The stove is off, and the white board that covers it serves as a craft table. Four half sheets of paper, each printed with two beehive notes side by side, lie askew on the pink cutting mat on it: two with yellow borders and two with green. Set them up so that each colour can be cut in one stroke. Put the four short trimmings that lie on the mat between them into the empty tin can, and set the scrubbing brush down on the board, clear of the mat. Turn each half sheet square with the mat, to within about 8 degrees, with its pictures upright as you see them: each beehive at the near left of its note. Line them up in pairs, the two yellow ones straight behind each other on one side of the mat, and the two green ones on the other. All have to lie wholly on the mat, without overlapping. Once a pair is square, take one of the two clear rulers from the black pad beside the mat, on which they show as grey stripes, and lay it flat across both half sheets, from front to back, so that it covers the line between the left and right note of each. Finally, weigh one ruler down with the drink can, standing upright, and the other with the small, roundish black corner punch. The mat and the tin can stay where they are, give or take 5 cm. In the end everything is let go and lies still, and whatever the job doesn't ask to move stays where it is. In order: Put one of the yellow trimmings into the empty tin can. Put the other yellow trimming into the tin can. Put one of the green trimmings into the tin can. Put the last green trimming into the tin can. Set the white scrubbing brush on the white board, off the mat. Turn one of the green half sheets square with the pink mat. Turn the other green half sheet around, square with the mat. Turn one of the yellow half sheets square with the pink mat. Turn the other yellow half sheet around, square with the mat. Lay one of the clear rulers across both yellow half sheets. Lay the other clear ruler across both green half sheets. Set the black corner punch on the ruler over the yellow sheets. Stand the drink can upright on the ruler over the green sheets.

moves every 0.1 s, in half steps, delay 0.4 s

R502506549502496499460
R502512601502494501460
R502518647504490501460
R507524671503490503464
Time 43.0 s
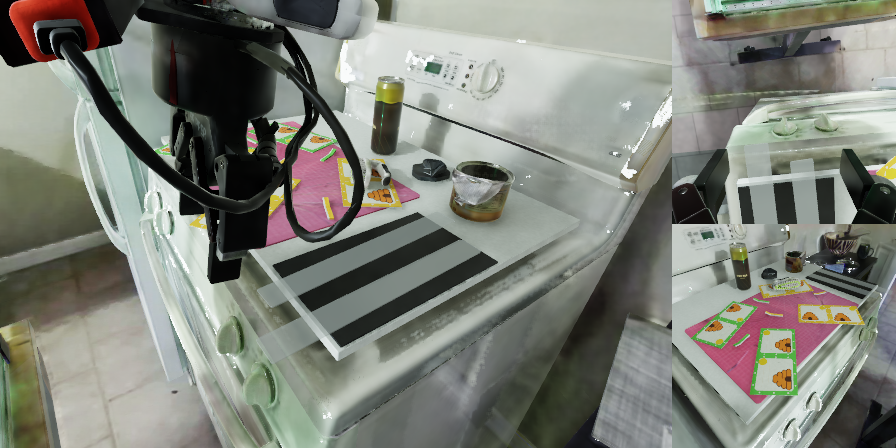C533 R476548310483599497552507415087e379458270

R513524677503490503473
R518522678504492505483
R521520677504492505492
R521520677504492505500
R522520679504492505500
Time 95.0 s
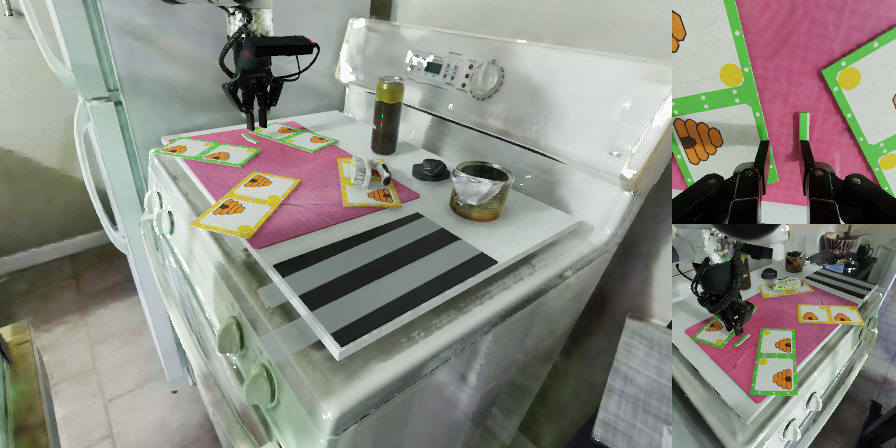C533 R460567448500600500572501570027e423478336

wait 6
R477504494
R454506490
R456516492
R469520492
R486526496503504495500
R495530497505504495500
R500524500505504495500
R502520499505506495500
R504516499503506495500
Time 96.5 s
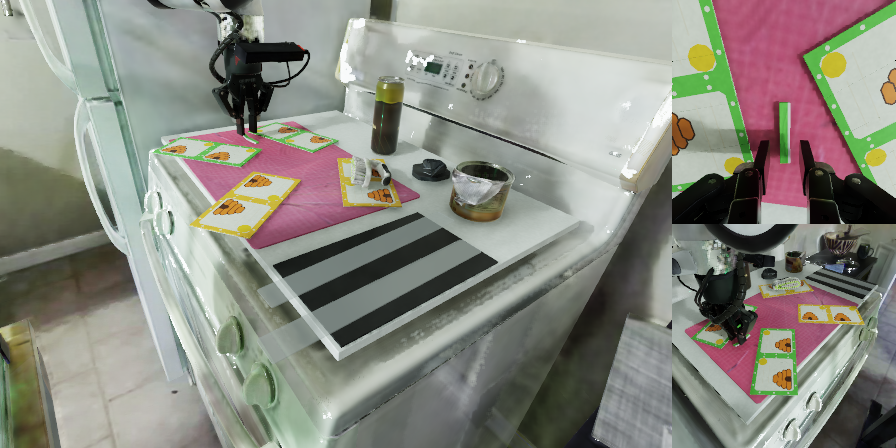C533 R454571447498600498570503571027e423478336

R504516499503506495500
R504516499501504496500
R504516499501504496500
R504516499501504496472
R504516499501504496472
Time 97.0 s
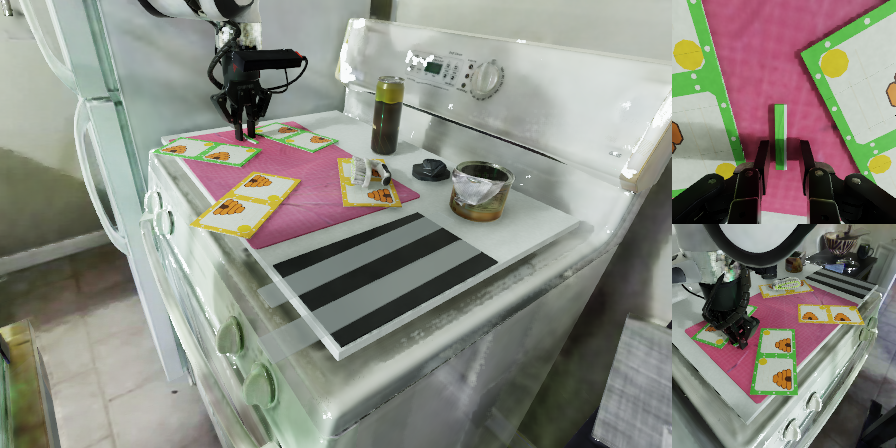C533 R453573447498600499570502572027e422477336

R504516499501504496475
R499516496499504496484
R498516492499504496492
R498516492499504496492
R498516492497502497492
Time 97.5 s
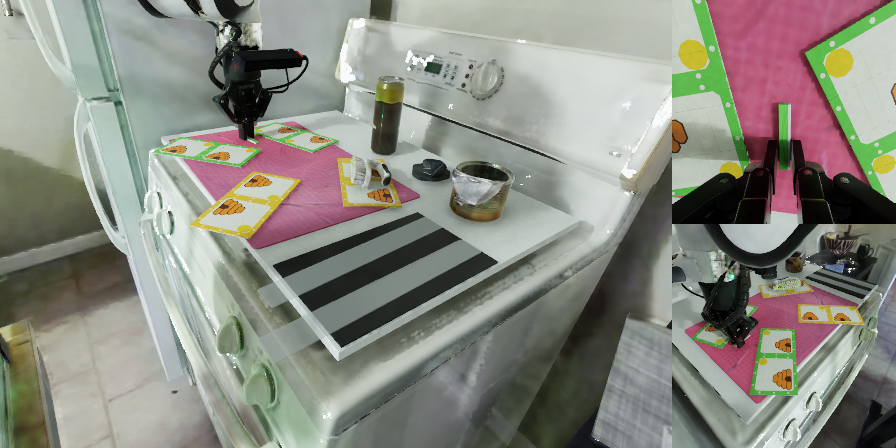C533 R454573447499600501570500571007e422477335

R498516492
R498516492
R498516492
R507474488497506497492
R517434480497508497492
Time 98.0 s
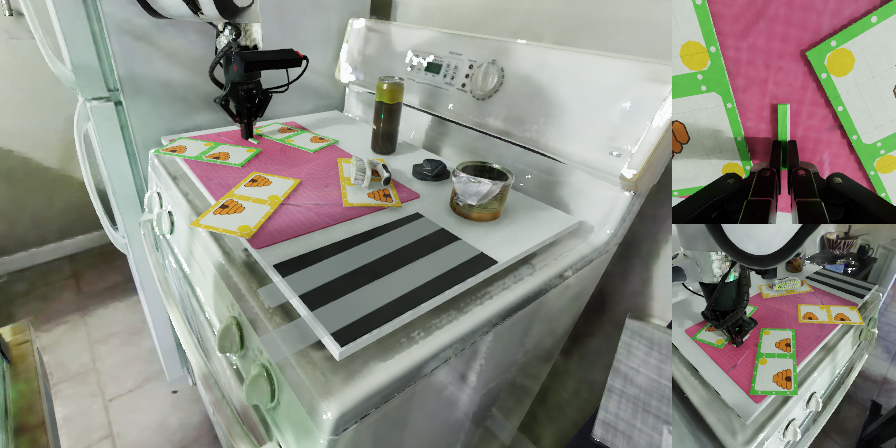C533 R454573447499600501571500571007e422476334

R558412456501520498492
R598396437503532497492
R632408416506540498492
R647430404508546500492
R646450400508548500492
R642460401508548500492
R638462409510548497492
R638460415512548497492
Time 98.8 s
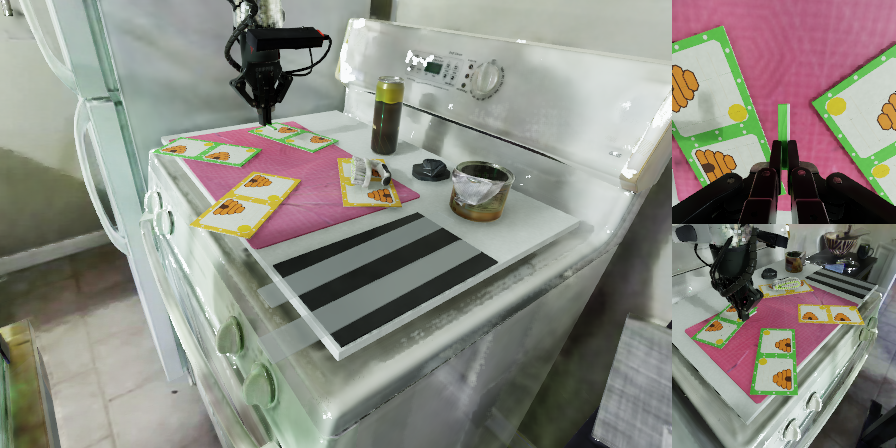C533 R472560437501600503582497557007e423472328

R638460417511548495492
R641458418513548494492
R643458418513548494492
R643458420513548494492
R646456423511548495492
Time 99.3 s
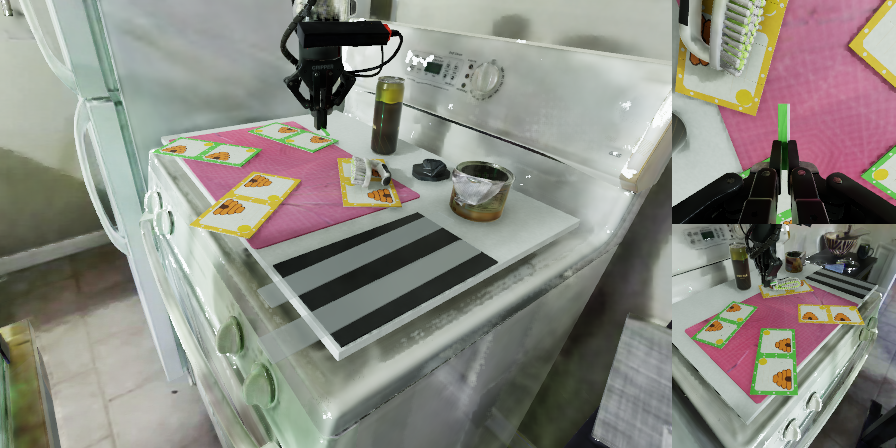C533 R500556418503600506595495530007e427469320

R649454426510548493492
R655458431510548493492
R660464435510548493492
R656476441509546493492
R649486447509544493492
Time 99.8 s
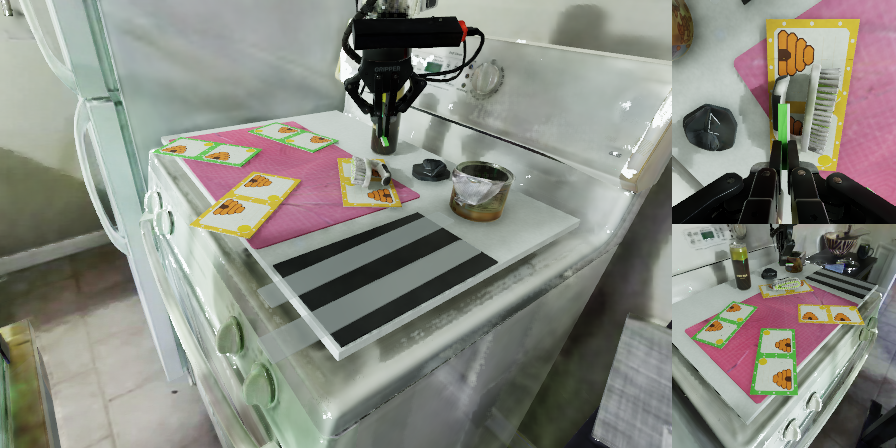C533 R527551399509599509600491500007e432470315

R621496465507534494492
R596500479505526495492
R564520498503516497492
R543538511503510497492
R530554516503506497492
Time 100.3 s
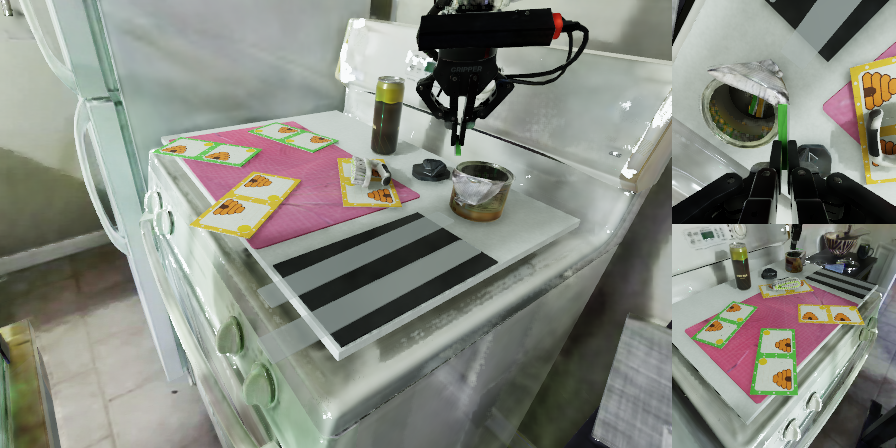C533 R552549383516598510595487472007e440474314

R523562516503504497492
R516556512503502497492
R509544508
R506520507
R506500507503502497492
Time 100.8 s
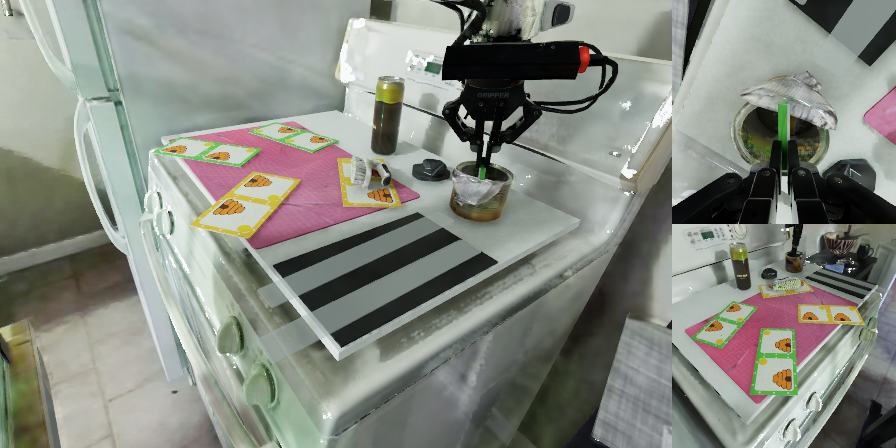C533 R558558381517598509593487466007e445478316

R506488507503502497492
R508484506505502496492
R508484506503502497492
R508484506
R505486505
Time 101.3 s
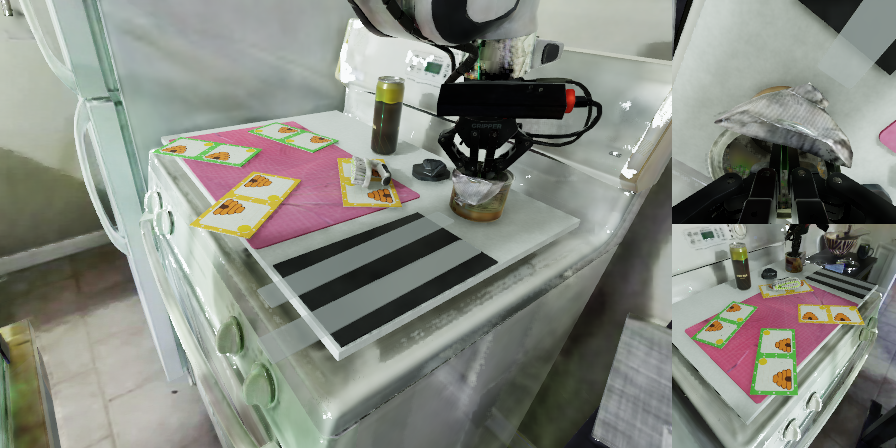C533 R558566381516598509593487466007e446480317

R505488503
R503490503
R502494501
hold
hold
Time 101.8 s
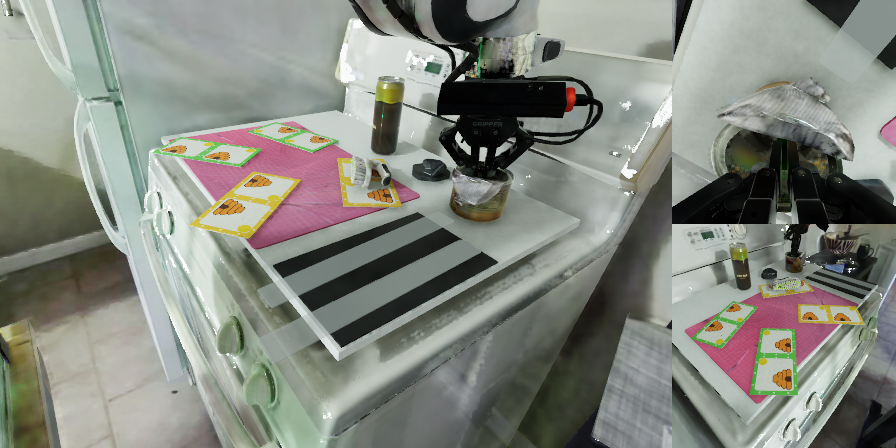C533 R559564382518598510593487465007e446480317

hold
hold
R501502502500500500514
R501502502500500500508
R501458502500500500508
R501414502
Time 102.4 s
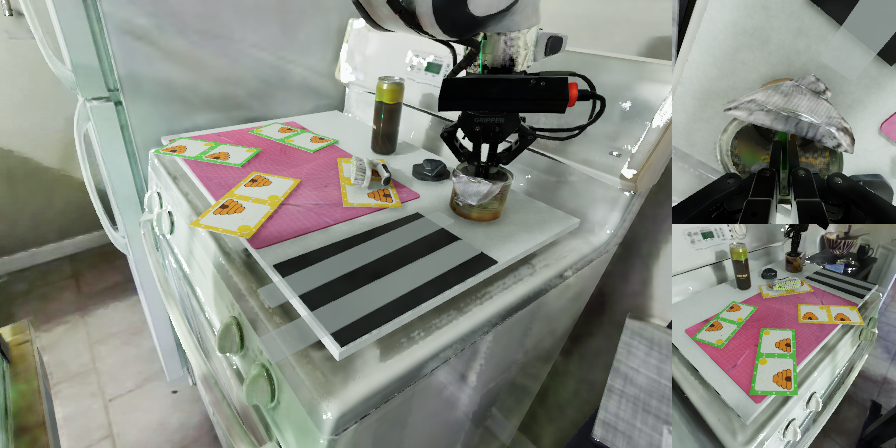C533 R559563382518598510593487465007e446480316

R459400518507488502540
R418404532516476504540
R369440550523462506540
R333476556527450509540
R316514557530446510540
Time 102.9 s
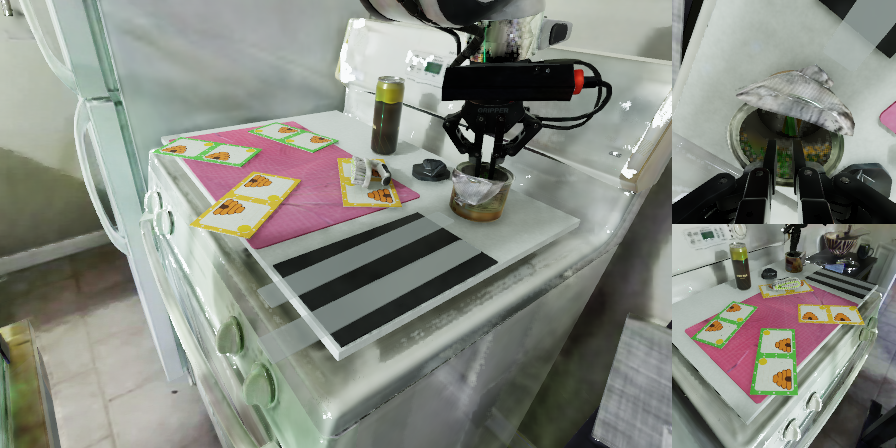C533 R560556383519597512593486465018e444478316

R311538552532444510540
R329562541529448506534
R345576532526452505526
R395560509517466501517
R438536493508480498508
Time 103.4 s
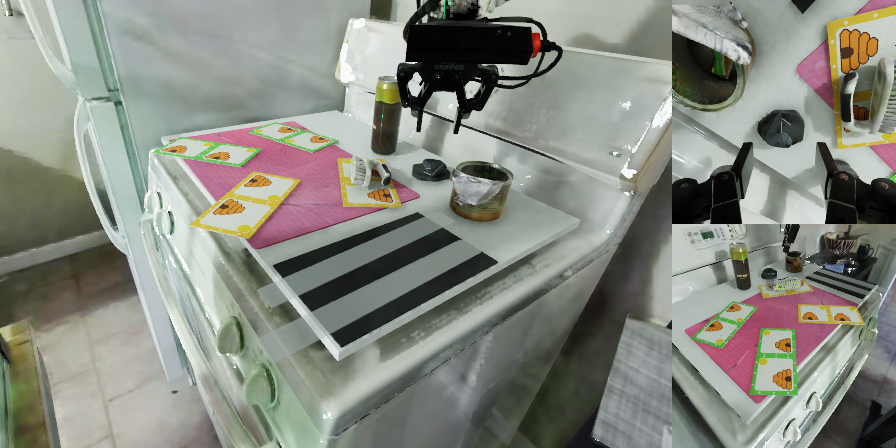C533 R535549399507594534599497488062e435469311

R470512484503488495500
R485498484503492495500
R487496485503494495500
R488498487501494496500
R488500489
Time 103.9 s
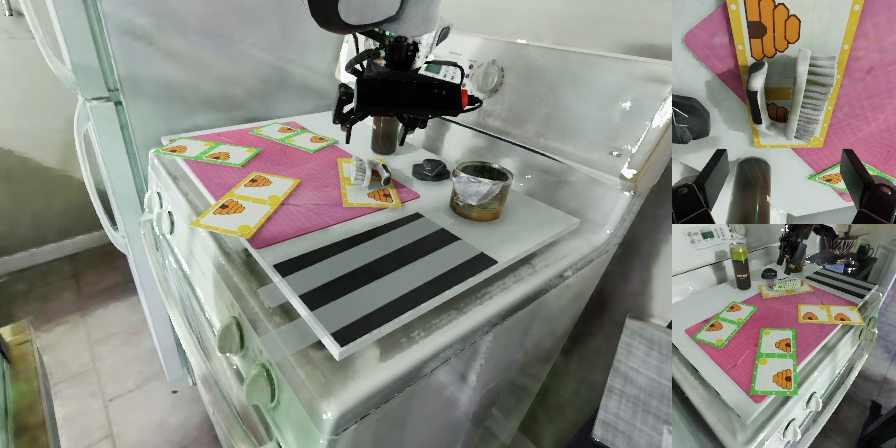C533 R518559404495590544600502507088e429465308

R492502494
R495502497
hold
hold
R504500501
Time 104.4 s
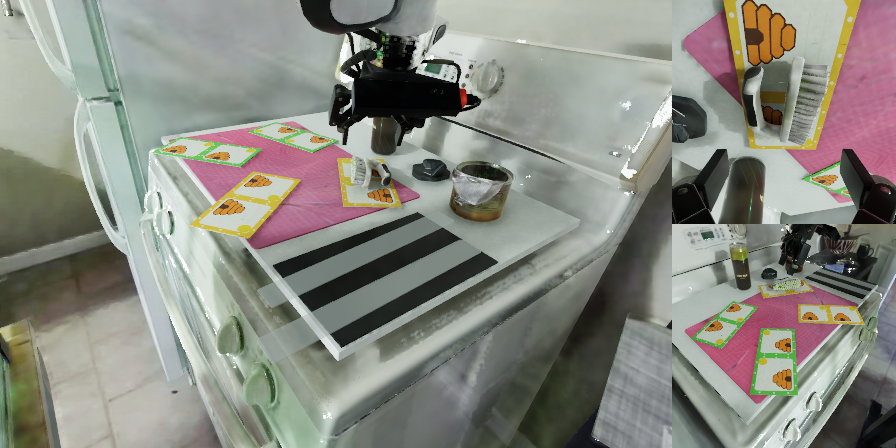C533 R516558403496590544600500510088e428464307

R504500501
R504500501
R504500501
R502500501
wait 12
R502524501
R503544503
R503562503
R503574503
R499566504
